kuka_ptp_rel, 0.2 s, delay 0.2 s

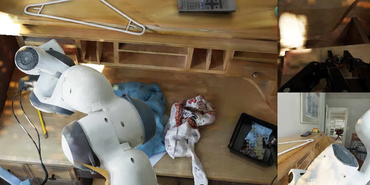R joints 34 33 10 -96 -48 155 73, 590 532 197, 54 18 -82, -17 98 10, 21. Camera -188 -26 1352, 54 14 -83, 26 -97 0

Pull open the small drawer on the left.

PTP_REL {A1 1.15, A2 -2.43, A3 -0.47, A4 -3.47, A5 -1.56, A6 0.41, A7 2.74}
GRIP(0.0)
